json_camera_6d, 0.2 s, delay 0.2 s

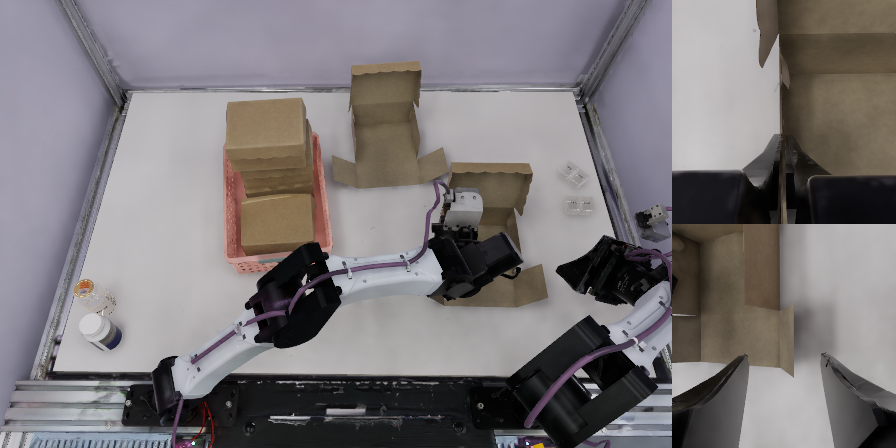R 422 82 901, -25 -40 88, 90 23 36, 50. L 215 31 1009, 4 -50 87, 100 1 -4, 2. Camera 956, -2 -50 -87
{"right": {"position": [0.422, 0.082, 0.901], "rotation": [0.350, -0.888, -0.299, 0.902, 0.233, 0.364], "gripper": 0.050}, "left": {"position": [0.215, 0.031, 1.009], "rotation": [-0.007, -0.868, -0.496, 0.999, 0.014, -0.038], "gripper": 0.002}}

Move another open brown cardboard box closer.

{"right": {"position": [0.422, 0.082, 0.901], "rotation": [0.349, -0.888, -0.299, 0.902, 0.232, 0.364], "gripper": 0.052}, "left": {"position": [0.212, 0.032, 1.010], "rotation": [0.009, -0.870, -0.492, 1.000, 0.021, -0.020], "gripper": 0.030}}
